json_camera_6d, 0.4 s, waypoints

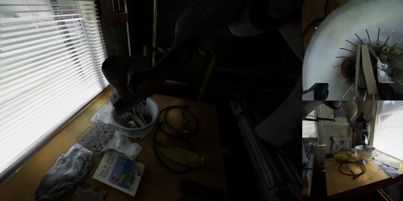R -68 36 631, 28 61 74, -82 56 -14, 63. Camera 607, 1 -77 -63
{"arm": {"position": [-0.068, 0.036, 0.631], "rotation": [0.499, 0.568, -0.654, -0.819, 0.556, -0.142], "gripper": 0.063}}

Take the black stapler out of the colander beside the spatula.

{"arm": {"position": [-0.072, 0.043, 0.648], "rotation": [0.560, 0.539, -0.629, -0.784, 0.591, -0.191], "gripper": 0.065}}
